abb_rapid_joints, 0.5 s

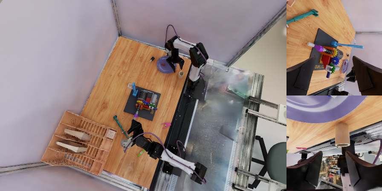R joints -33 100 68 -82 -8 12, 162 -376 92, -28 32 -91, -73 -68 -2, 57. L joints -8 59 46 -15 13 -62, 322 191 222, 82 -34 -47, 27 -50 82, 84. Camera 214 303 1349, 10 -28 -95, -94 -34 0
T_ROB_R: MoveAbsJ [-32.7,99.9,67.9,-81.9,-7.6,11.8], vmax, fine, tool0;
T_ROB_R: g_MoveTo 57.2;
T_ROB_L: MoveAbsJ [-8.1,59.3,46.4,-15.1,12.8,-61.6], vmax, fine, tool0;
T_ROB_L: g_MoveTo 83.9;

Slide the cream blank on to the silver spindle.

T_ROB_R: MoveAbsJ [-34.9,103.1,65.0,-81.0,-5.8,7.2], vmax, fine, tool0;
T_ROB_R: g_MoveTo 57.3;
T_ROB_L: g_MoveTo 84.2;
